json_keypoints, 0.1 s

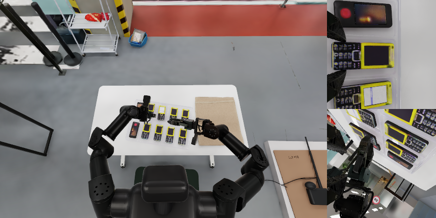R 473 -22 166, 26 93 -26, -49 36 79, 41. L 563 136 33, 34 -5 -94, -13 -99 1, 55. Camera 66 -10 1243, 42 3 -91, 3 -100 -2
{"right": {"points": [441.4, -133.9, 197.3, 487.9, -33.5, 141.7, 457.8, -11.3, 190.3]}, "left": {"points": [522.1, 142.7, 145.1, 558.3, 99.4, 32.8, 568.3, 173.5, 32.3]}}

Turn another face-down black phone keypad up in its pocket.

{"right": {"points": [441.5, -133.9, 197.3, 488.1, -33.6, 141.3, 457.7, -11.2, 190.6]}, "left": {"points": [521.5, 142.1, 134.9, 558.6, 104.2, 22.5, 566.7, 168.2, 22.1]}}
